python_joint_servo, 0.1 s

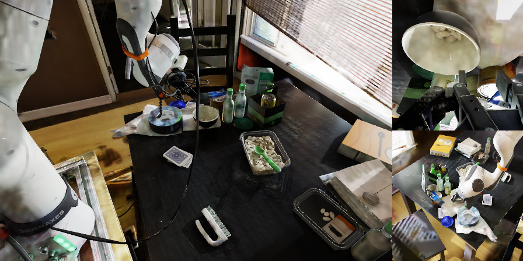R joints 14 36 21 -114 -85 140 110, 575 305 113, 55 -22 -80, 17 97 -15, 41. Camera 163 -396 631, 38 66 -65, 85 -52 -2
arm.servo_j([0.237, 0.631, 0.373, -1.987, -1.484, 2.447, 1.919])
arm.gripper.move(0.041)

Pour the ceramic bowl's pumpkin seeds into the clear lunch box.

arm.servo_j([0.312, 0.730, 0.301, -1.943, -1.719, 2.406, 2.143])
arm.gripper.move(0.042)
